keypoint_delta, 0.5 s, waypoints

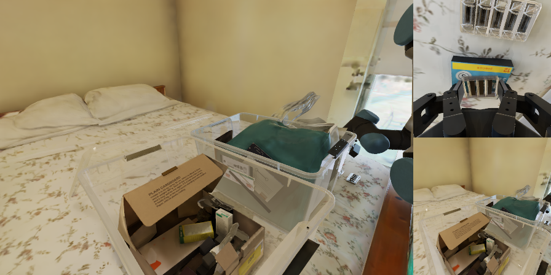R 557 528 857, -36 89 28, -64 -2 -77, 48. Camera 561, 0 42 91, 100 1 0

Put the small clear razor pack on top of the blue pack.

R500500500509501511491501489
